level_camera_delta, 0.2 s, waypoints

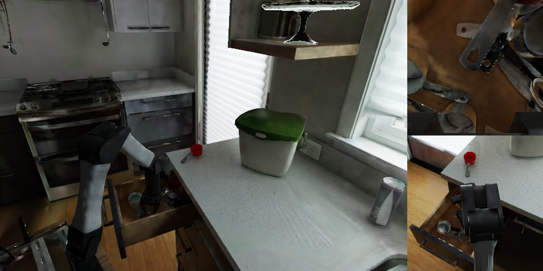R -216 725 739, -9 98 15, 99 11 -13, 29. Camera 603, 0 44 90, 100 -1 0

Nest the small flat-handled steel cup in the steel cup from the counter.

R499504501499502500501
